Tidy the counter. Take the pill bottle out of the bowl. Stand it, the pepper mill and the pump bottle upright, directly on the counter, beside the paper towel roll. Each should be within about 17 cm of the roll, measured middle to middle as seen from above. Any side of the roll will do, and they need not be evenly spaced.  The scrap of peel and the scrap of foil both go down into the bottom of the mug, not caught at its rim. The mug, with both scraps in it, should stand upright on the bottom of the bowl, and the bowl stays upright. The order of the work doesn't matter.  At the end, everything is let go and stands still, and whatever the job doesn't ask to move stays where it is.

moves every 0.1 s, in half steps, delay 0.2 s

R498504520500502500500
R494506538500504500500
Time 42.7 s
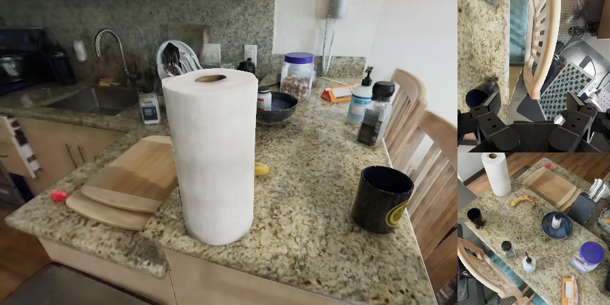C532 R618526355499600495597500474085

R487516583502512500500
R482520613502518500500
R478528645502528500500
R477528650500532500500
R476530654500536498469
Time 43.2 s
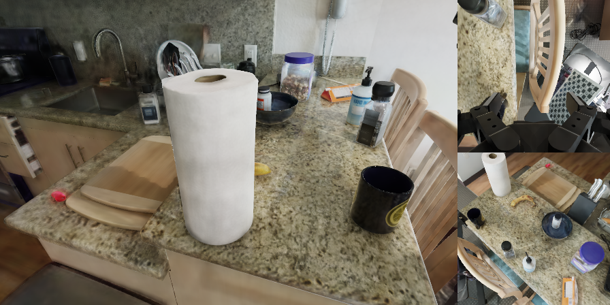C532 R615529375499600497593500464085

R476530654502538498469
R476530654502540498471
R476530654502540498487
R476530654500538498500
R478532653500534498500
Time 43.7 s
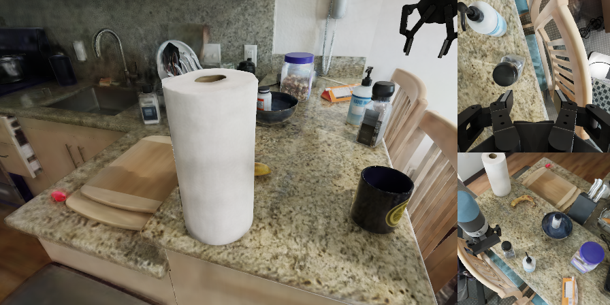C532 R610535411499600499578500437054

R479530647500530498500
R479530639500526498500
R483522601500516500500
R488518569498510500500
R494510529
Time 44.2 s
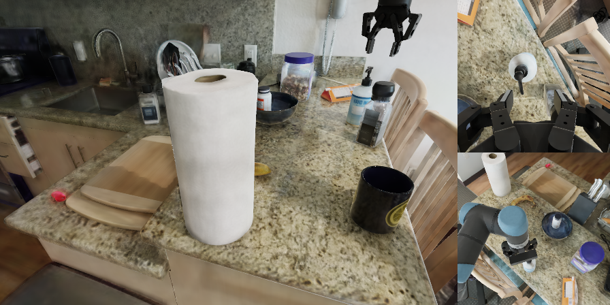C532 R605541444500600501561500421054

R498508512
R501506496
R501504496
R500504498
R500502498
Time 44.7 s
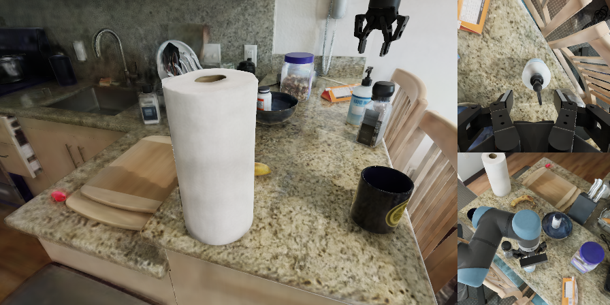C532 R605542448500600500560500420054

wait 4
R503522496
R503544495
R505580495
R505600495
R505590497
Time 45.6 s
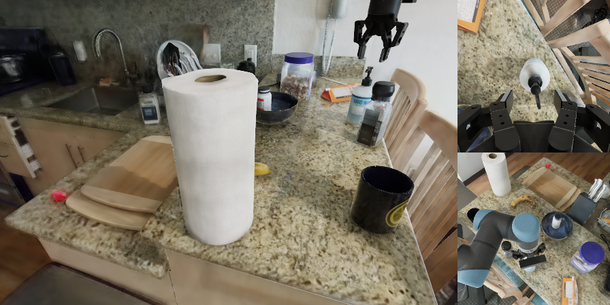C532 R605548447500600500560500420054

R502566498
R502534500
R502518500
R502504500500500500460
R502504500500500500460
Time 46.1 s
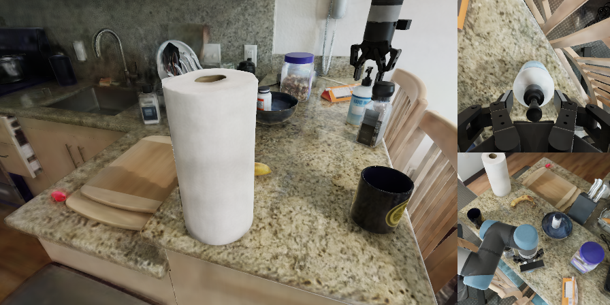C532 R605562447500600500560500420054

R502504500500500500460
R502502500500500500463
R500502500500500500475
R500502500500500500475
R498484498500500500475
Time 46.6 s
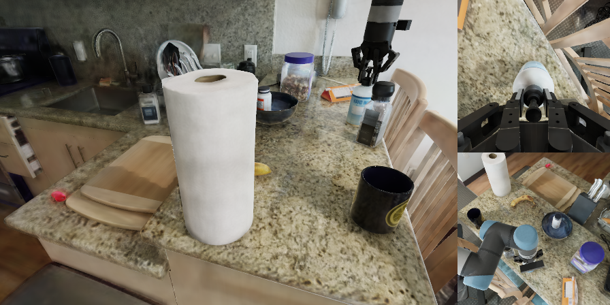C532 R606562447500600500560500420025

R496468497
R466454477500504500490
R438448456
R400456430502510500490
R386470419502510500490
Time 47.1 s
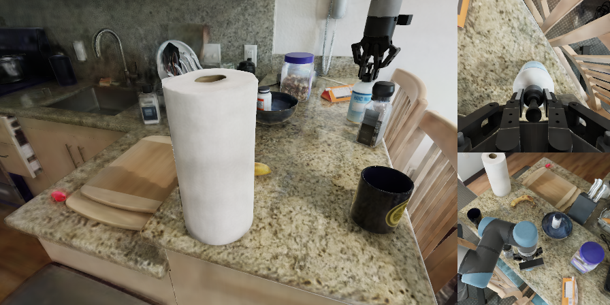C532 R601556443500600499559499419025

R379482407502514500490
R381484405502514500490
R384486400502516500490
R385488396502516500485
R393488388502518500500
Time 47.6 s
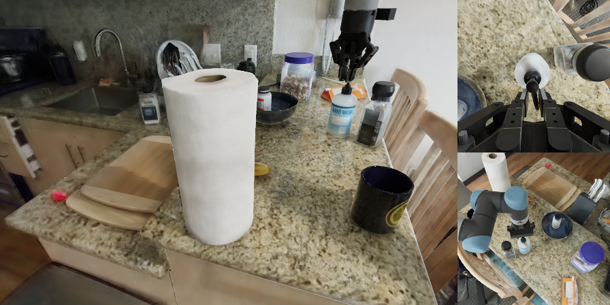C532 R574553422500600499550499413004

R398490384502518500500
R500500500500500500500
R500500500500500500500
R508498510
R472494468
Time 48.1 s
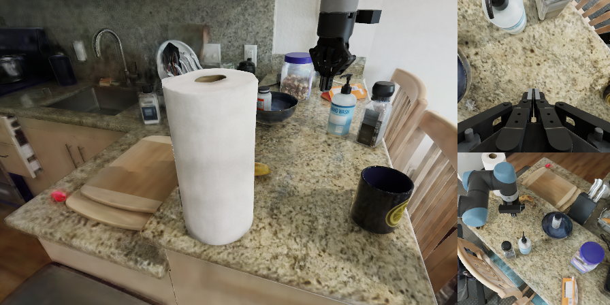C532 R564553411501600499544499410001

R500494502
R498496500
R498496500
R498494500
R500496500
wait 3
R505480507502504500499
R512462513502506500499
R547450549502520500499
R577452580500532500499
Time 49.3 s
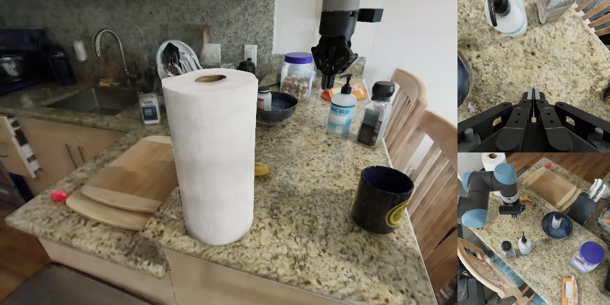C532 R561549408500600500540500409001

R599462603500540500540
R601476603500540500540
R579488582500528500540
R557494559498518500538
R525500526498506500526
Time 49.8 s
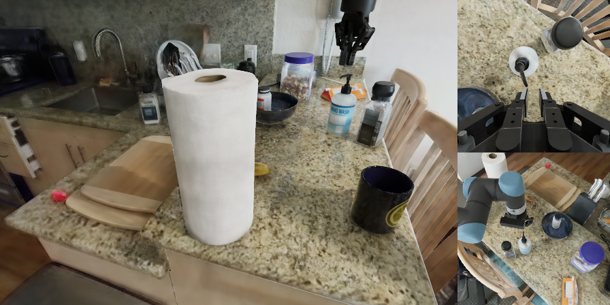C532 R580541428500600501515501401028

R512504511498502500513
R500504500
hold
R500504502
R500504502
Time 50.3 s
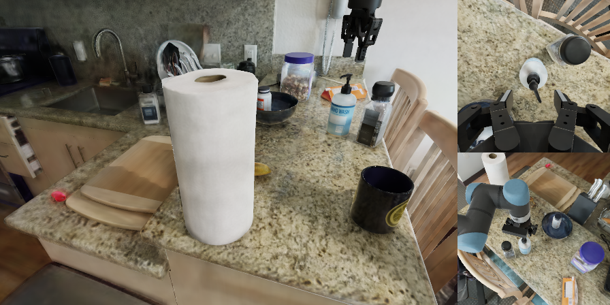C532 R583540431500600500513500401054

hold
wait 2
R500514500
R500528500
R502556498
R502578498
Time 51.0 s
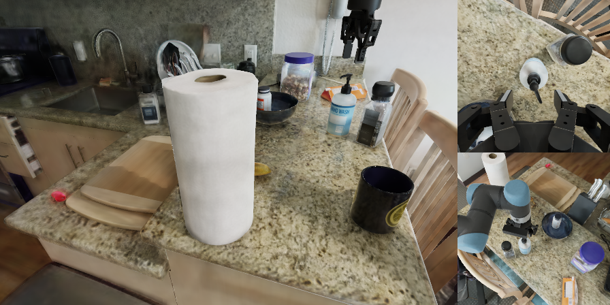C532 R583543431500600500513500401054

R502588498
R500582498
R500562498
R501544496
R500524498
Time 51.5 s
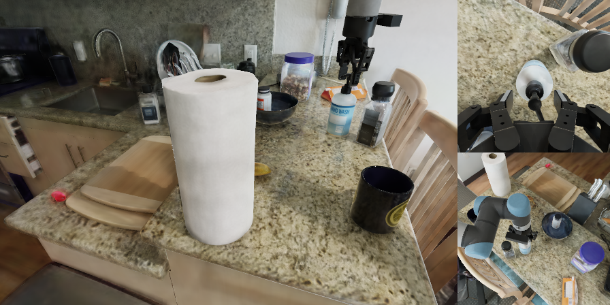C532 R583559431500600500513500401054

R503514496
R500506498500500500460
R500502498500500500460
R500502498500500500460
R500502498500500500463
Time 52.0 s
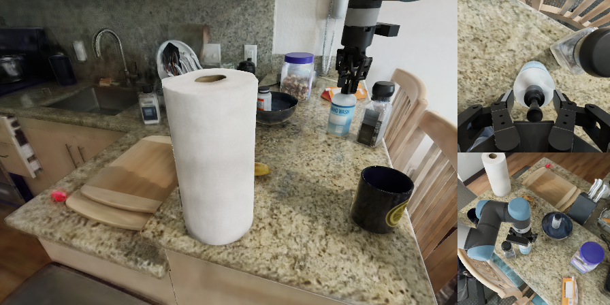C532 R583562431500600500513500401037

R500502498500500500475
R500502498500500500475
R500502498500500500475
R499484496
R497466493
R474452468
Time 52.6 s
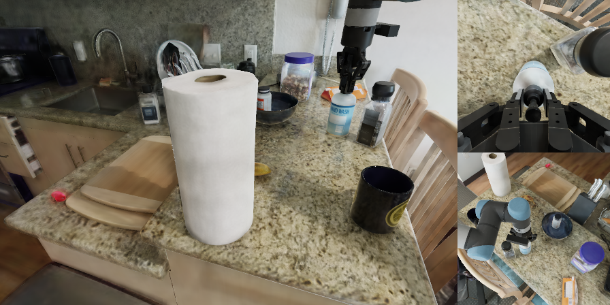C532 R583562431500600500513500401025

R450450445
R420460412
R407472397
R400484383
R402486381
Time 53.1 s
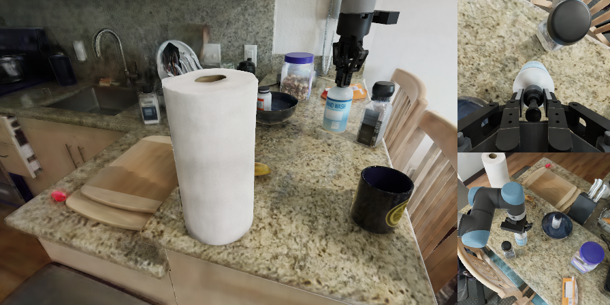C532 R571553417500600500513500401025

R407490378
R411490377
R418490373
R421488369
R428488366
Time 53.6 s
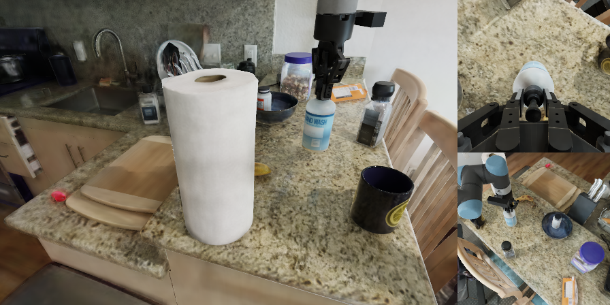C532 R550552388501600500513500401025

R433490363
R439490361
R444490359
R448492358
R453496355
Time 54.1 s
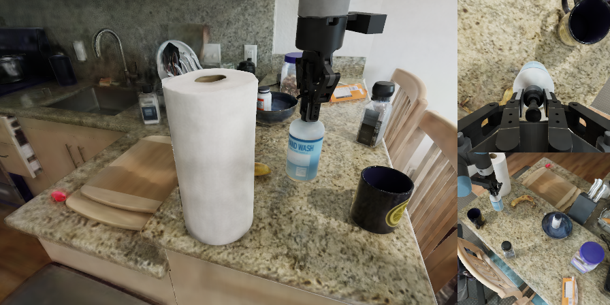C532 R534550357501600500513500401025

R458510369
R465522384
R478540430
R489554463
R498550491
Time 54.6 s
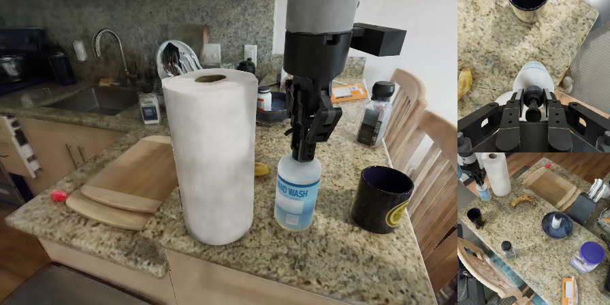C532 R525554329500600500513500401025

R499536496
R500516500500500500519
R500508500500500500519
R500502498500500500519
R500502498500500500511
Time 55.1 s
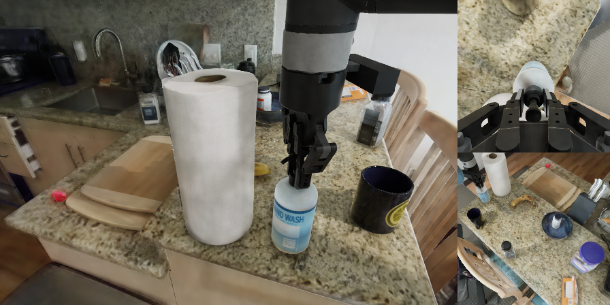C532 R525561328500600500513500401033

hold
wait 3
R500482500
R500464500
R500428500
R498404502
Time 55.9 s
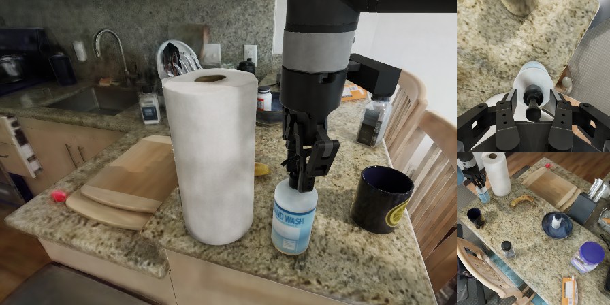C532 R525559328501600500513500401044

R499408524
R500430547
R503464593501500504500
R503482623
R506506648501500506500
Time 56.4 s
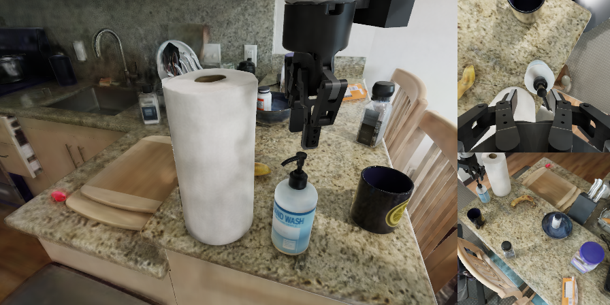C532 R525543335500600500513500401044

R505514652499500506500
R504520654499500506530
R504518654499500506530
R505518652501500506529
R507518653500500508516
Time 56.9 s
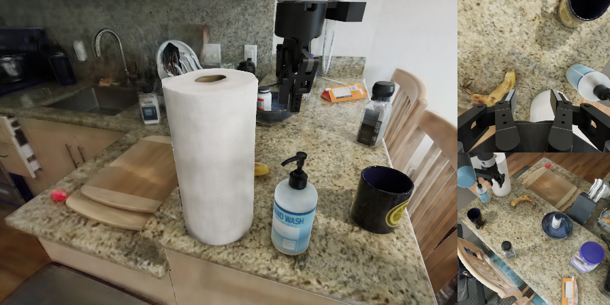C532 R527547369496600499513500401058

R504520654501500506500
R506520655499500506500
R505520652499500506500
R507522653498500508500
R507522653501500506500
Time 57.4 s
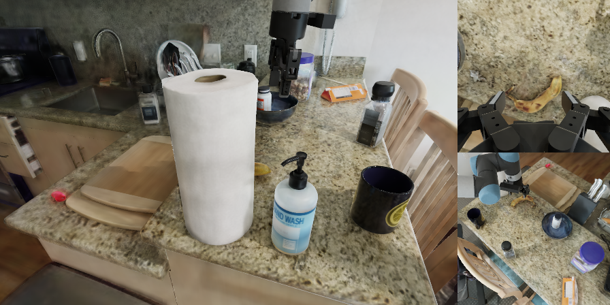C532 R528552404491600499513500401074

R507522653501500506500
R507520653
R507522653499500506500
R508522645
R508520635
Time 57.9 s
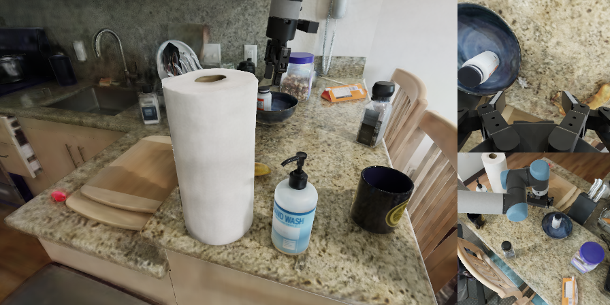C532 R529557439487599499513501401074

R506514599
R504510568500500502500
R504506531
R503502515
hold
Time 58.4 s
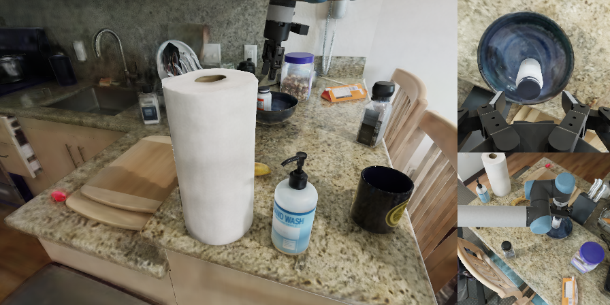C532 R530560460485599498513500401074

hold
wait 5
R498518500
R494538501
R490570500
R484590497
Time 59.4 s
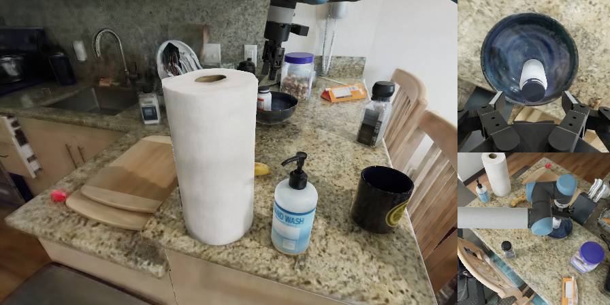C532 R530563460484599499513500401074

R487580495
R489558496
R495530497
R497518495
R499506496500500500460
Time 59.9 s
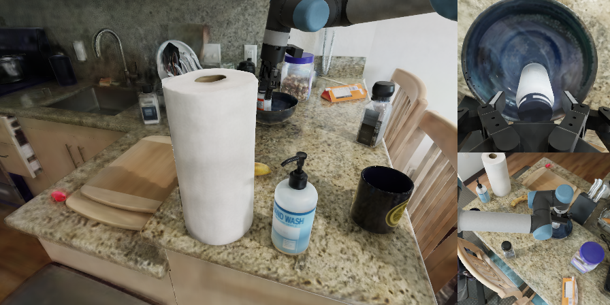C532 R528577460484599499513501401074

R499502496500500500460
R498500498500500500460
R498498498500500500460
R498498498500500500460
R498498498500500500460
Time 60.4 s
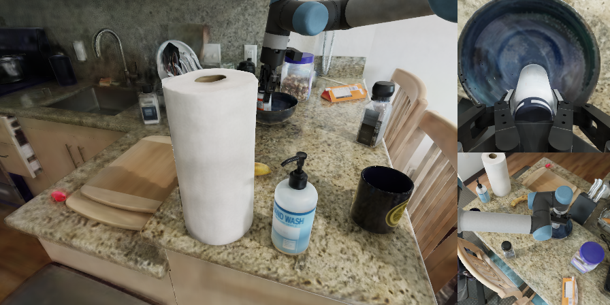C532 R528578460484599498513500401047

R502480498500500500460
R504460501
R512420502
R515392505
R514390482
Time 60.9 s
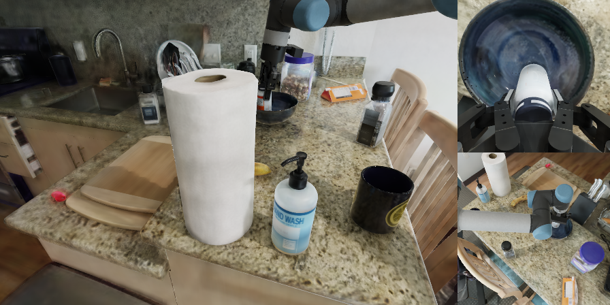C532 R529573459485599498513500401047

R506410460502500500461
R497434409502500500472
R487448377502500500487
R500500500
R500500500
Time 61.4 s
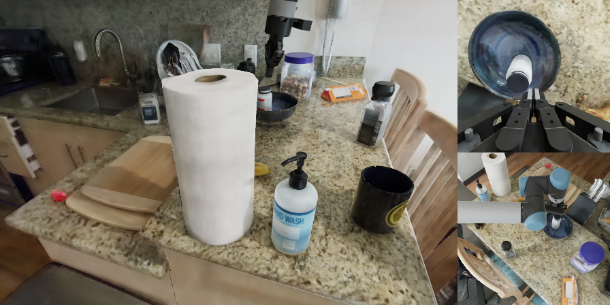C532 R529555445485599498513500401001

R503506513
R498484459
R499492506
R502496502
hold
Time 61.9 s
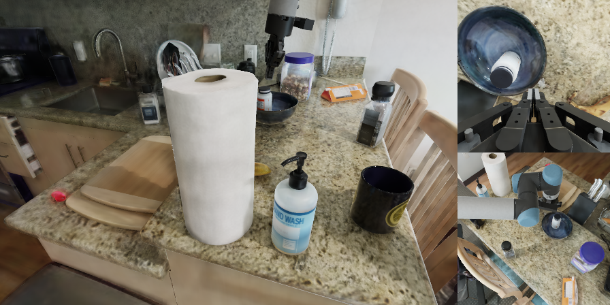C532 R529555445485599498513500401001

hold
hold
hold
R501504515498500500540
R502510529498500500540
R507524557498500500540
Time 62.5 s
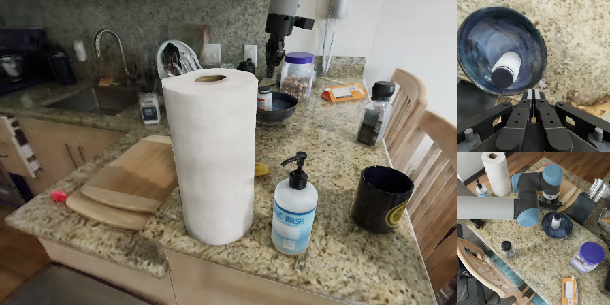C532 R529555445485599498513500401003

R509532573500500500540
R508532567500502500540
R506524548500502500533
R503516523498500500520
R502510511498500500508
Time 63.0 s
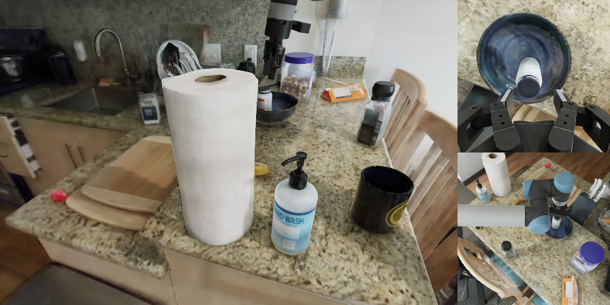C532 R531559459485599499512501401067

R500508500
R500506500
R500506500
R500506500
R500504498
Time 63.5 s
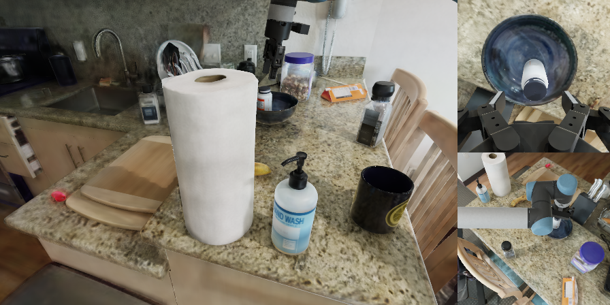C532 R531560460485599498512500401074

hold
hold
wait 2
R496520499
R492540498
R489574496
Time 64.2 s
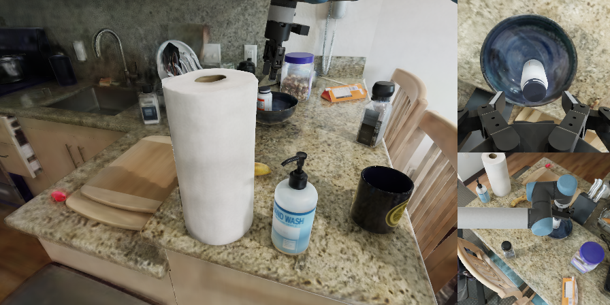C532 R531561460485599498512500401074

R485594495
R487586495
R489562496
R495532497
R495518495
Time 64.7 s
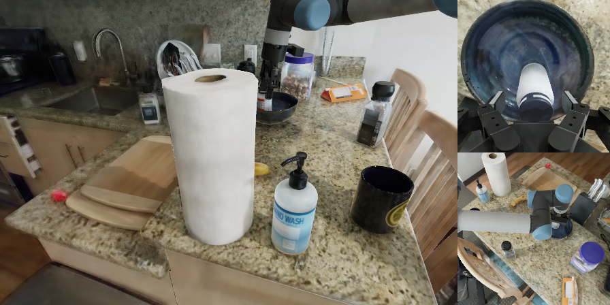C532 R529577460485599498512500401074

R497506495500498500460
R498504498500498500460
R498502498500500500460
R498498498500500500460
R498500498500500500460
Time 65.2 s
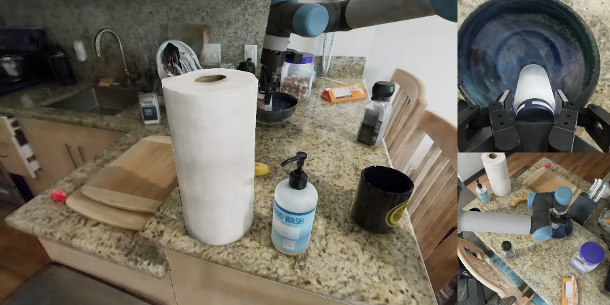C532 R528579459485599498512500401047

R500500498500500500460
R500500498500500500460
R502480498
R506462501
R512422502
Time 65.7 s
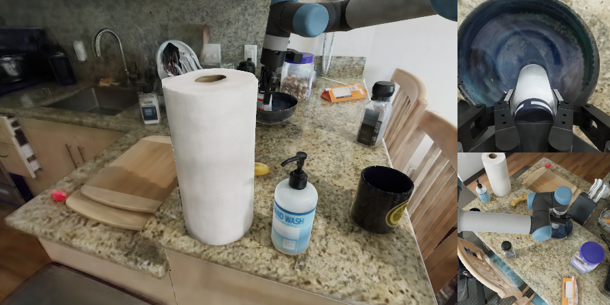C532 R528579459485599498512500401047

R516392503
R512388482
R506406460
R494434411
R485446376
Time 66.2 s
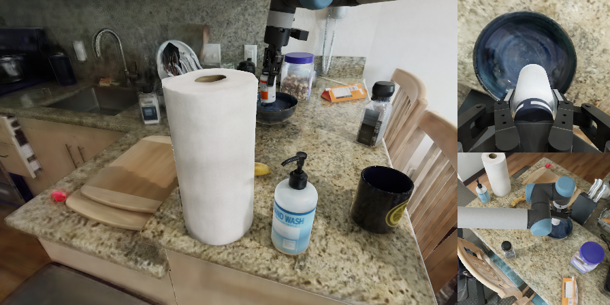C532 R531561456485599497512499401047

R478462352
R476466350
R477474348
R477474346
R477480346
